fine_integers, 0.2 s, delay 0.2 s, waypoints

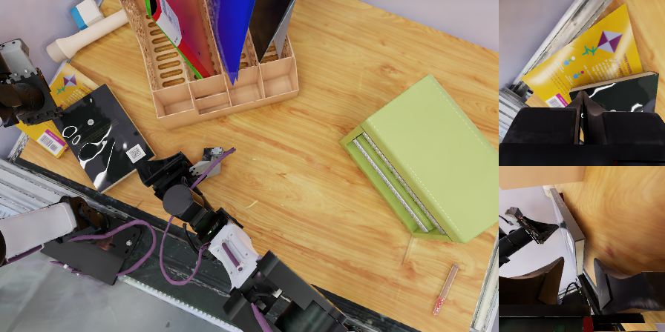R 164 254 33, 42 83 -37, -18 -32 -93, 54. L 200 501 49, 31 32 -90, 70 -71 -1, 0. Camera 155 1 749, 15 6 -99, 40 -92 0
16385,25351,3293,-19046,4712,-2987,5389,20042,50067,4884,-26784,-10949,-6218,0

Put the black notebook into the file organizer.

17897,28654,4069,-19310,4731,-3080,5516,19995,49980,4534,-26836,-10962,-6149,0
